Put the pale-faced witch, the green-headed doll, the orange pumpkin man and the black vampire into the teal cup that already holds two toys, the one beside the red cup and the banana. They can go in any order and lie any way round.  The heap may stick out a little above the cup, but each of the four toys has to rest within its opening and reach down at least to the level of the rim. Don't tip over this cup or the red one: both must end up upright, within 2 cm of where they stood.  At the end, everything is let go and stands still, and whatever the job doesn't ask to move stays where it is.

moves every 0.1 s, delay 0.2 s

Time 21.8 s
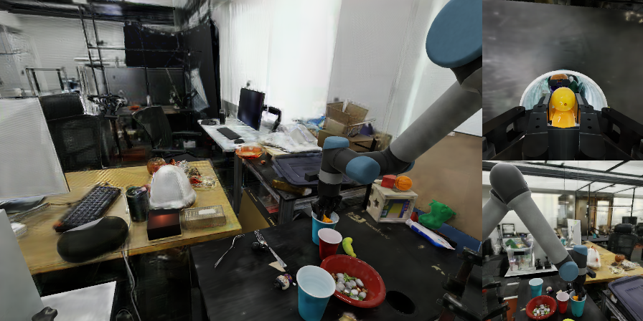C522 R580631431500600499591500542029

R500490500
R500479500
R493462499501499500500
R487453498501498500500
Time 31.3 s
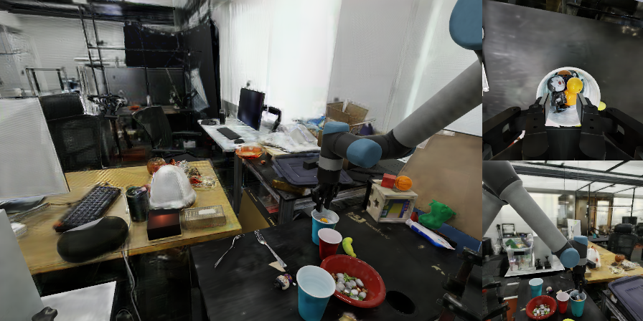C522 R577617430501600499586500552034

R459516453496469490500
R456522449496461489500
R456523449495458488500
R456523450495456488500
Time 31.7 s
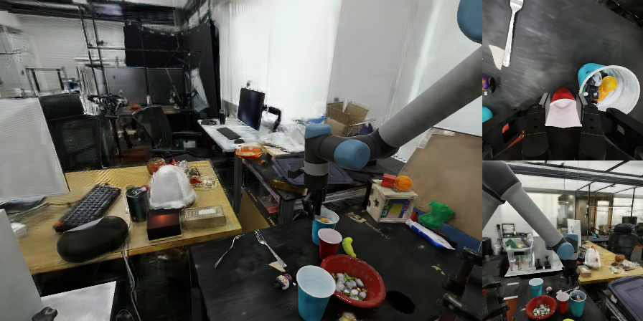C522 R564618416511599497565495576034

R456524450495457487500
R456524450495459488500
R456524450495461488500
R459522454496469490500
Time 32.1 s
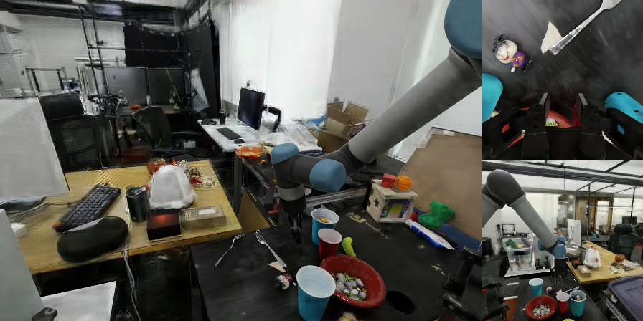C522 R547627398526596502515494599034

R463520458497475492500
R473515469498486496500
R481511477499492498500
R491506489
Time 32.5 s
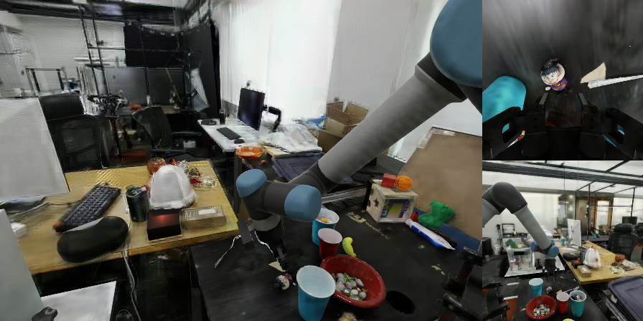C522 R533634382536593509477499597034

R496503495
hold
hold
hold
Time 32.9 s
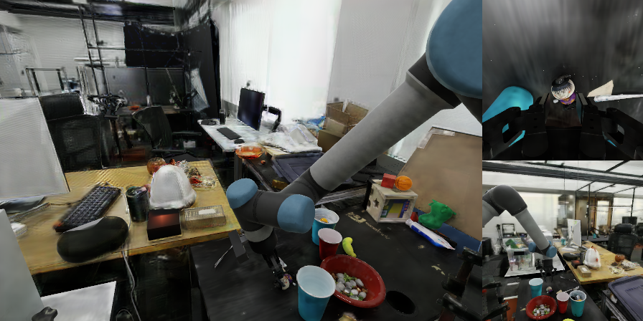C522 R529637378536593511473500596034

R505511503497499494523
R509521507496497489523
R516531508495496486522
R520534507496496488509
R517528504497498493500
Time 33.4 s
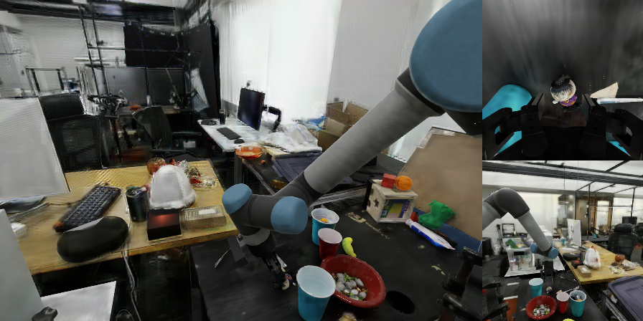C522 R531641379544590508471505596052

R512520503499499497500
R506508502
R504504501
R502501501
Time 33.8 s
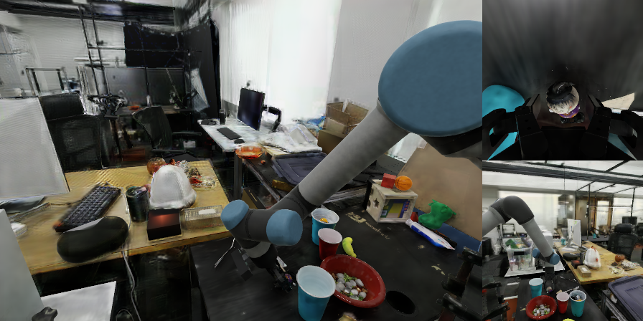C522 R536650380551586507469511594056

R502501501
hold
hold
hold
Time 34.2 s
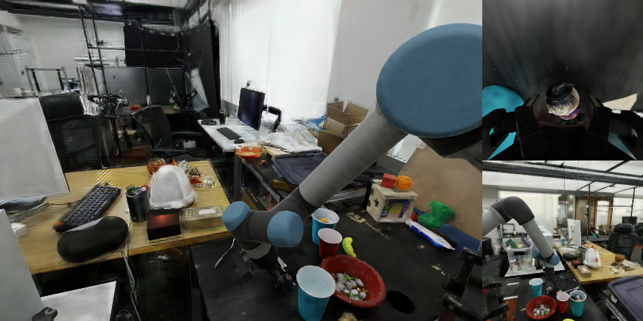C522 R536651380551586507469511594056

hold
R500500500500500500460
R500500500500500500460
R500499500500500500460
R500499500500500500460
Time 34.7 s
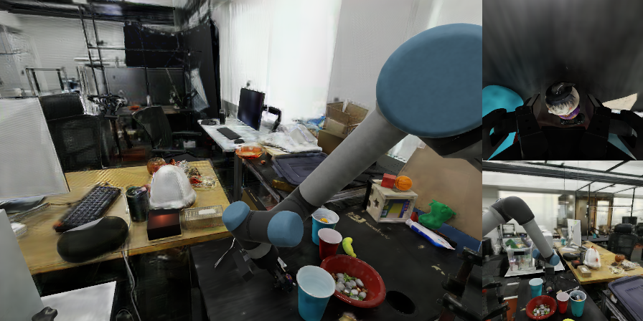C522 R536651380551586507469511594048

R500499500500500500461
R500499500500500500461
R494487500500500500461
R488475500
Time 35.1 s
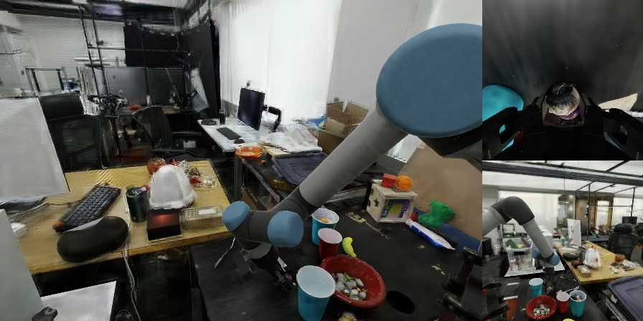C522 R536651380551586507469511594039

R489456508502508503490
R495445516504515506490
R514443530507528510490
R529449538508534512490
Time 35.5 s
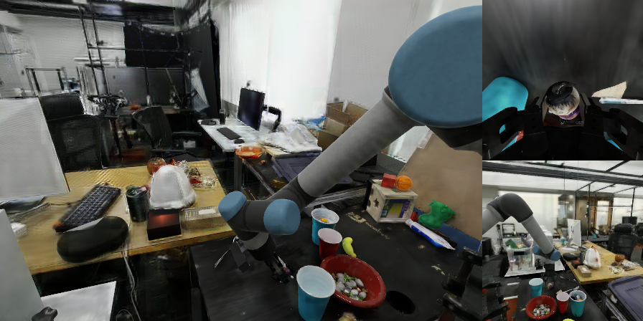C522 R534641382550586505474510596039

R544459545510543514490
R547464547511546515490
R549468548512549516490
R549468548512549517490
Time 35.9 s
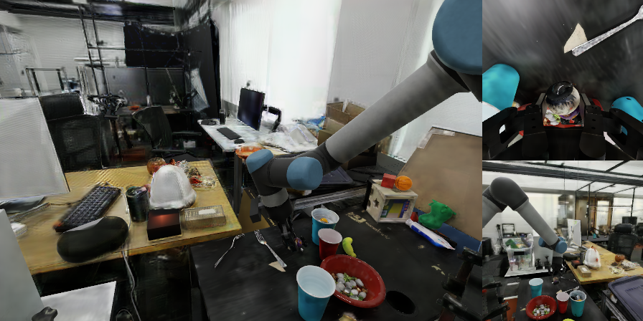C522 R543626393539592496510500600039

R550469548511546516490
R551470548511544515490
R548476546509536512490
R545481543508530510490
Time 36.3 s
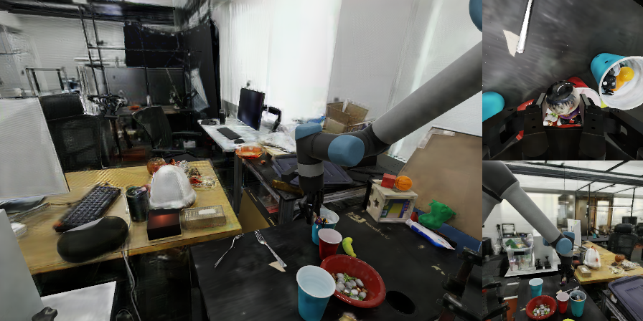C522 R562615410516598493566495575039

R531494530504518507490
R519504519503511504490
R506506507501504502490
R502503503
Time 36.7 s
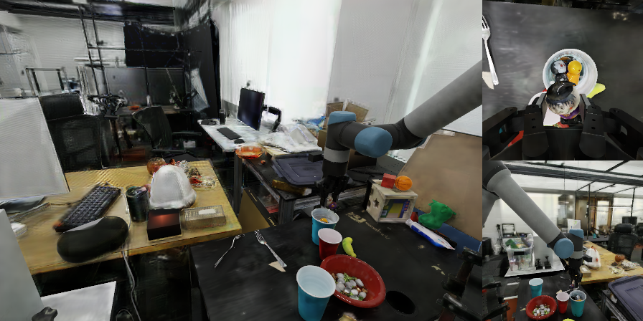C522 R579609426501600499591500542039

hold
hold
hold
R497508509500490500490
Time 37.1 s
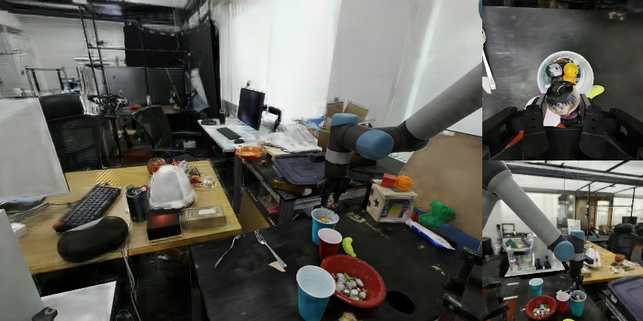C522 R581611427500600500592500539039

R494516518500480500490
R494527518500477500490
R496531511500482500490
R498528504500491500490
R499521502501496500490
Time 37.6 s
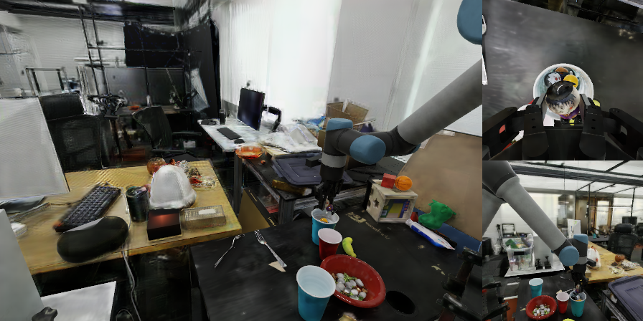C522 R579617431500600499582500557039

R499510501
R499504501
hold
hold
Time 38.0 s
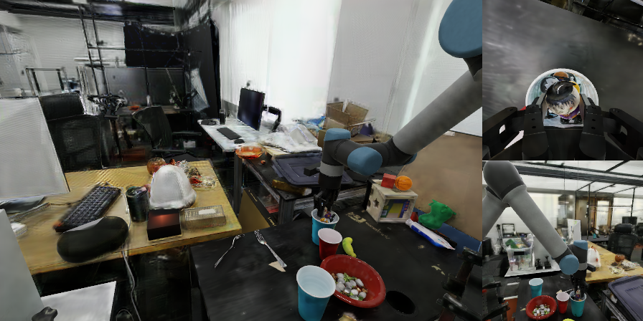C522 R579624432500600500579500562039

R499500500500500500514
R499500500500500500506
R499500500500500500506
hold
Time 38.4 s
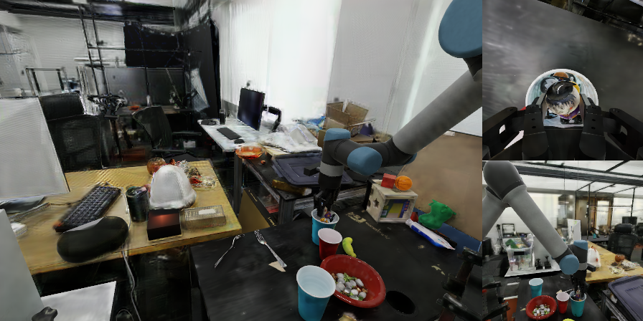C522 R579624432500600500579500562041

R499492500
R499484500
R500469500
R500460500
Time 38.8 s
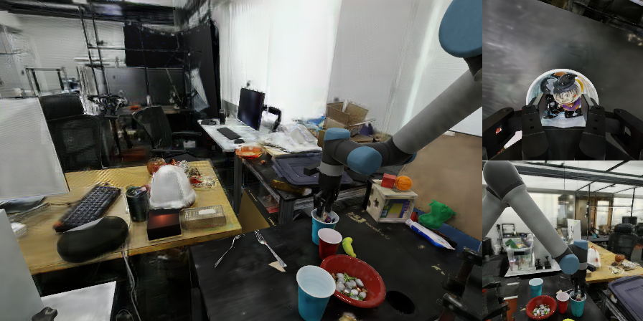C522 R579623432500600500579500562045

R505456495
R509459489
R511469487
R510478489
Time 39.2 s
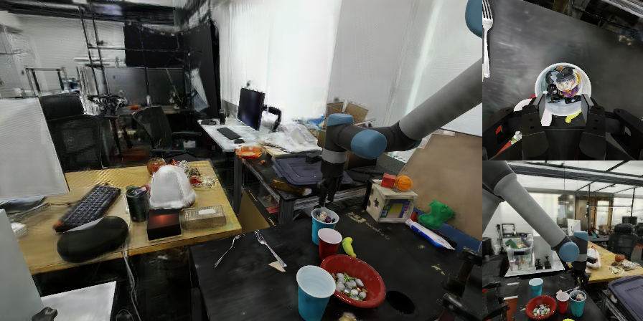C522 R580610431500600500579500562045

R506490495
R504495498
R502498500
R502498500
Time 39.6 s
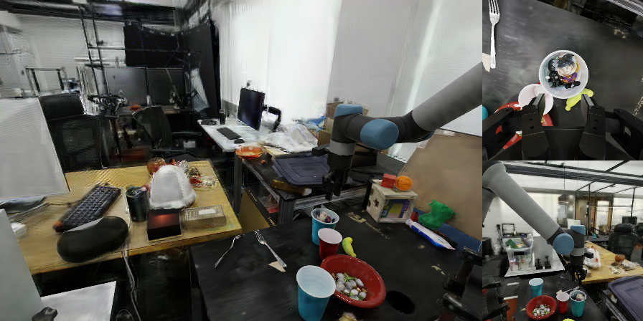C522 R582604427500600500578500562045

R501498500
hold
hold
hold
hold
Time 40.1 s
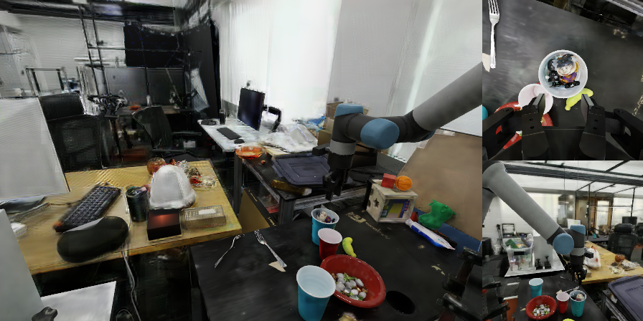C522 R583603427500600500579500562045

hold
hold
hold
hold
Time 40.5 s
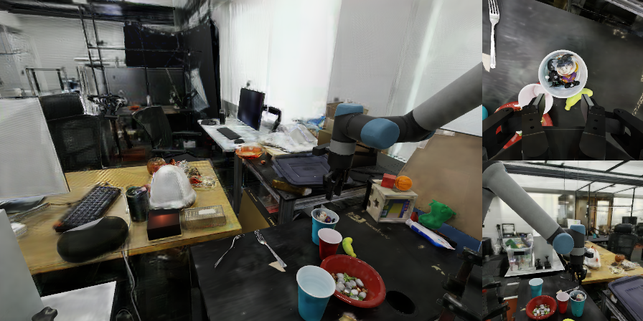C522 R583603427500600500579500562045

hold
hold
hold
hold
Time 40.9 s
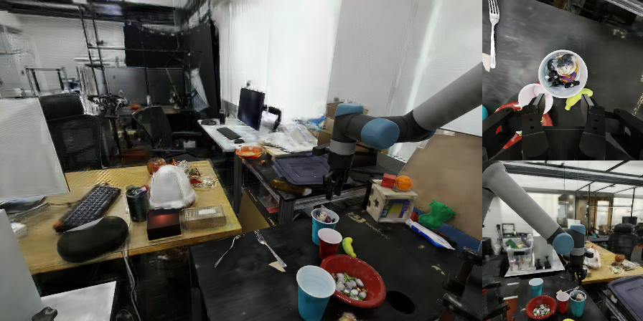C522 R583603427500600500579500562045

hold
hold
hold
hold
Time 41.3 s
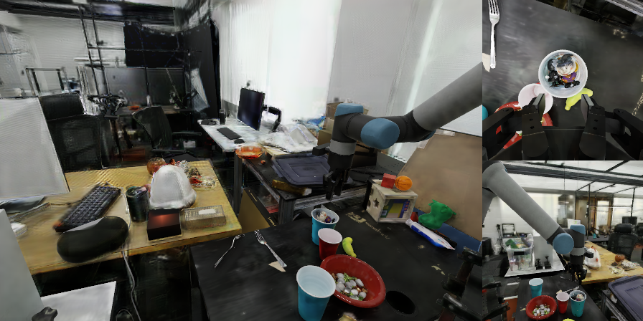C522 R583603427500600500579500562045

done
